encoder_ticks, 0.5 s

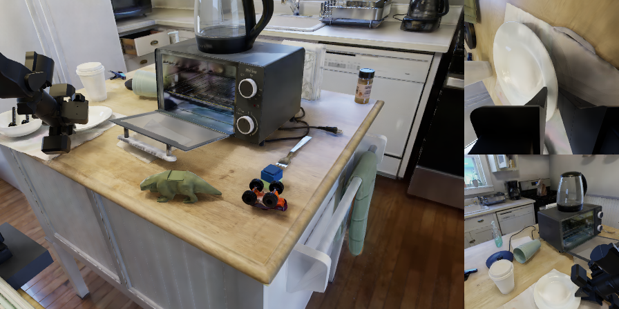R joints 34 100 47 4 0 89, 344 237 26, 53 37 -76, -62 -44 -65, 9. Camera -68 -550 405, 71 46 -53, 52 -85 -4
2438,3190,2581,2092,2044,3064,9

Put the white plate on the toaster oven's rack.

2438,3162,2556,2135,2041,3066,0
